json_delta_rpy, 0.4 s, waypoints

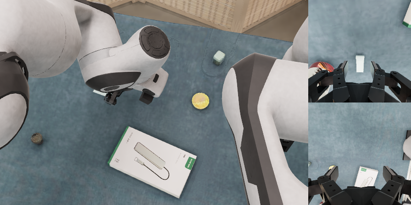R 324 -243 302, -3 0 -100, -100 -1 3, 85. L 452 123 44, 7 36 -93, -98 19 0, 45. Camera 18 -69 1003, 40 7 -91, 18 -98 0

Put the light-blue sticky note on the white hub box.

{"left": {"position": {"x": -2.1, "y": 0.1, "z": -14.3}, "rotation": {"roll": -0.5, "pitch": 0.5, "yaw": 0.2}}}
